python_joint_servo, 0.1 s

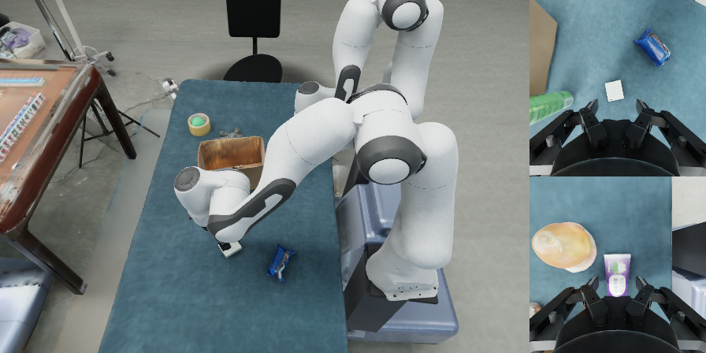R joints 2 4 3 -170 -2 174 59, 305 -221 22, -2 0 -100, -99 13 2, 75. L joints -6 18 7 -121 -9 130 112, 536 241 118, -16 -8 -98, -50 87 1, 75. Camera 344 744 1101, 7 -60 -79, -99 -12 0
right.servo_j([0.031, 0.078, 0.056, -2.975, -0.031, 3.034, 1.031])
right.gripper.move(0.075)
left.servo_j([-0.098, 0.314, 0.114, -2.119, -0.152, 2.266, 1.953])
left.gripper.move(0.075)

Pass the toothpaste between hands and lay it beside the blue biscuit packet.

right.gripper.move(0.071)
